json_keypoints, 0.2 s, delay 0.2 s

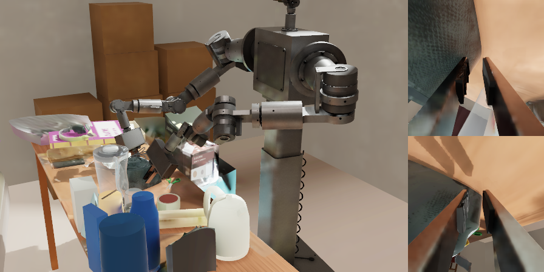R 566 -273 51, -22 31 -92, -69 -72 -8, 16. L 571 -71 63, 49 -28 -83, -19 89 -41, 16. Camera 941 1677 911, -32 -88 -34, -94 34 0
{"right": {"points": [592.4, -311.2, 161.8, 578.7, -260.5, 52.4, 553.6, -286.4, 49.5]}, "left": {"points": [512.5, -37.4, 162.0, 567.3, -54.8, 55.3, 574.2, -86.5, 69.9]}}

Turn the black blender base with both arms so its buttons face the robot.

{"right": {"points": [589.5, -311.8, 162.4, 575.6, -260.8, 53.2, 549.7, -287.1, 50.4]}, "left": {"points": [514.6, -35.6, 162.6, 569.8, -53.9, 56.0, 575.9, -86.9, 71.2]}}
